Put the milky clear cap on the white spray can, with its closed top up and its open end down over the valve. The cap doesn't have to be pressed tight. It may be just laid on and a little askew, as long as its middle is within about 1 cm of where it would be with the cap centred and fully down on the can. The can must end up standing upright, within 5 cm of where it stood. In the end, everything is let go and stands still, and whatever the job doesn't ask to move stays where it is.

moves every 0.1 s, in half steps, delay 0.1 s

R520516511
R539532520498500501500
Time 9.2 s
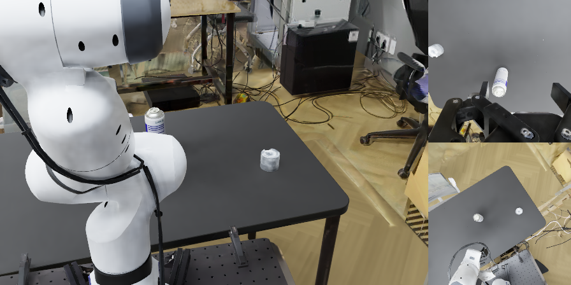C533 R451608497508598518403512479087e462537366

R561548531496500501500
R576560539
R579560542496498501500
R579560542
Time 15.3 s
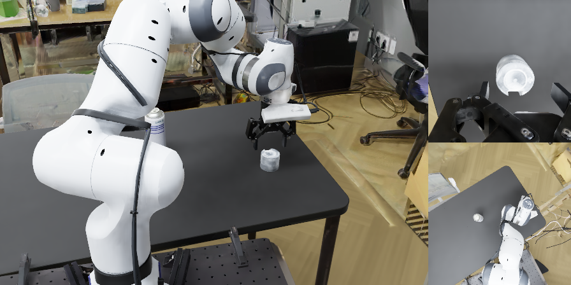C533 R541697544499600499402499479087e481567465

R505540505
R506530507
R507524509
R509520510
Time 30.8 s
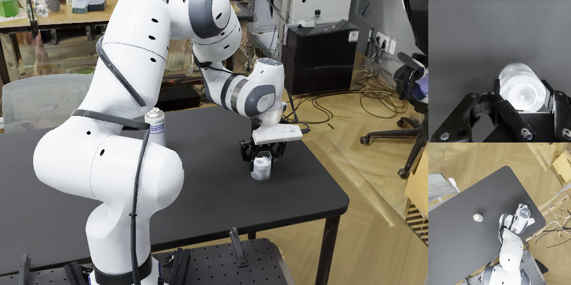C533 R535706532500600500403500477058e481563463

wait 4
R496478501
R490454503
R475418507
R457386508
R431364507
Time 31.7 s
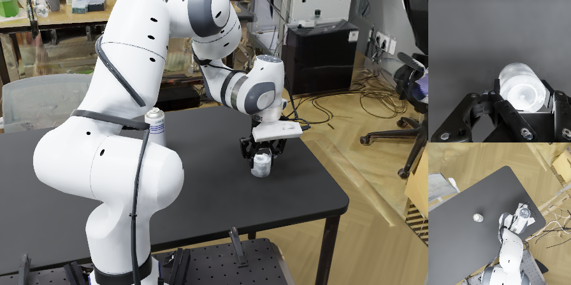C533 R534703534500600502403500476058e480561461

R415354501
R405356496494504500490
R400364491492504500490
R395374490492504500490
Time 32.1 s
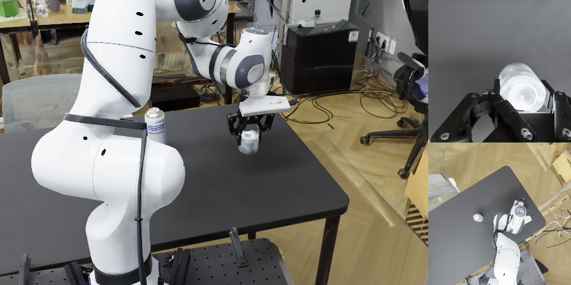C533 R523685539499600503403500475057e473552454

R395382490491504498490
R394390493493504498490
R391396496493504498490
R398410494493506498490
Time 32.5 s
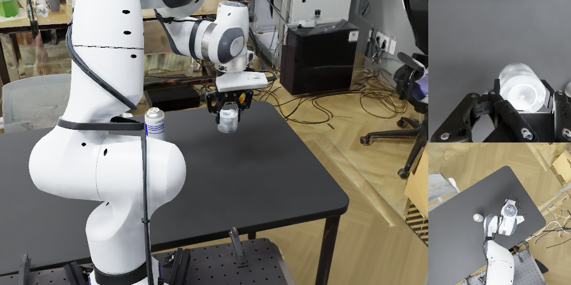C533 R504667543498600503403499475057e466544446

R409422493493506496490
R419434492493506496490
R421444493493504496490
R420448496493504498490
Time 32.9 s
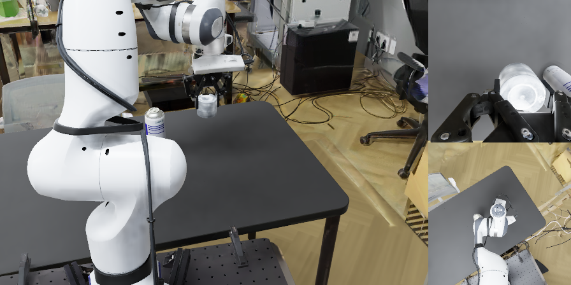C533 R492659546498600503403499475057e462540441

R420450498493504496490
R419454500493506496490
R416458503493506496490
R419462507493506496490
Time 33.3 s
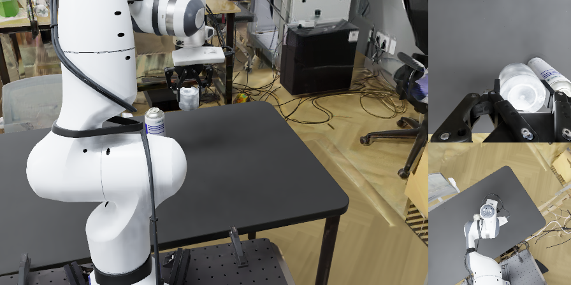C533 R478655548498600503403498475057e459539439

R419472509493504496490
R426480509494504493490
R435486506494504493490
R448492507494506493490
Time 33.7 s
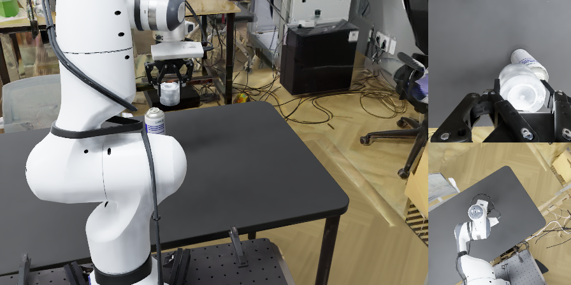C533 R464652550497600503403498475057e456539439

R460496505494506493490
R473500508494506493490
R481502507494506493490
R486504508494504493490
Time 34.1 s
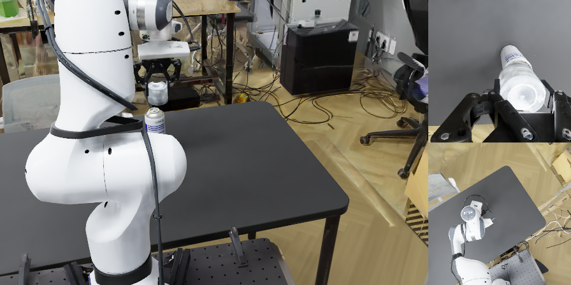C533 R456653551497600502403497475057e454539440

R488502508494504493490
R488502508494504493490
R488500508496506493490
R488500508496506493490
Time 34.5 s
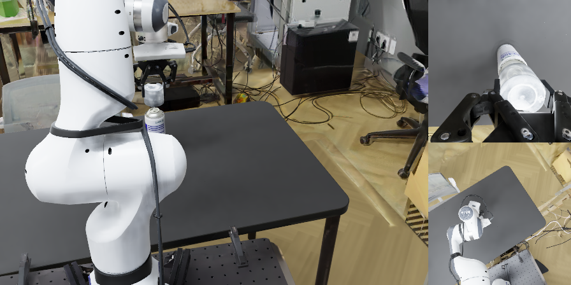C533 R453654551497600502403497475057e454540441

R494498508496506493490
R500496506496504493490
R504494507496504493490
R506494507496504493490
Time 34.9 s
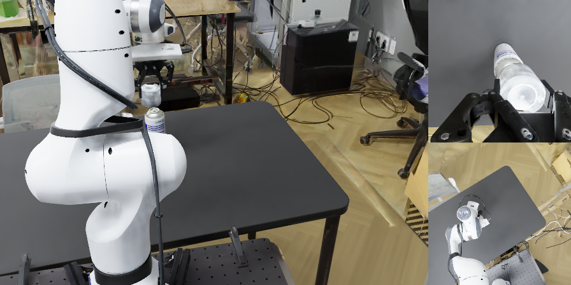C533 R451655552497600501403497475057e453540441

R505494505496504493490
R505494505496504493490
R504494501496504495490
R504496499497504497490
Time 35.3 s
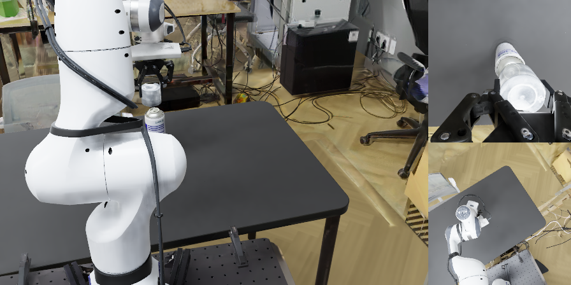C533 R452655553498600501403499476057e453541442

R506498498
R506500498
R504500499
hold
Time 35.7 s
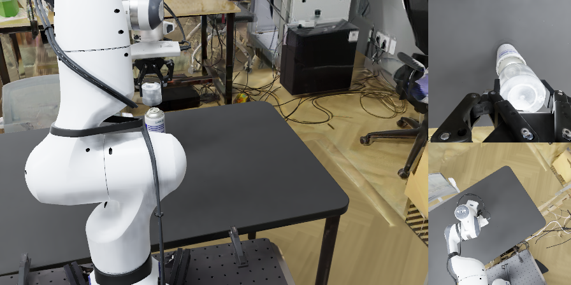C533 R452654553500600500403500477057e452541442

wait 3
R499510498
R501522496
R501536496
R501542498
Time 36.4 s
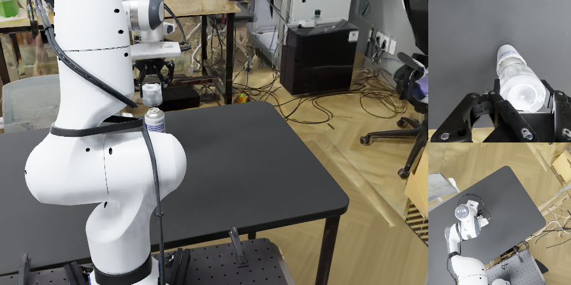C533 R452656552500600499403500477057e452541443

R500544500
R501534502
R499528502
R499524502
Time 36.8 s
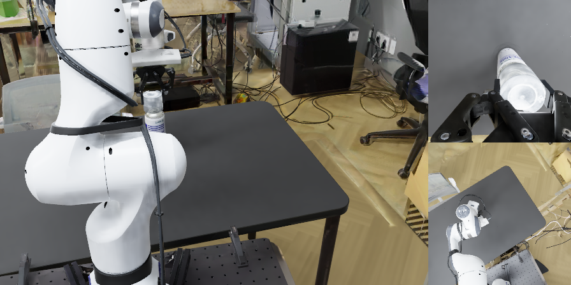C533 R453661552501600497403500477057e452543445

R499522502
R496522501
R496522501
R496524501
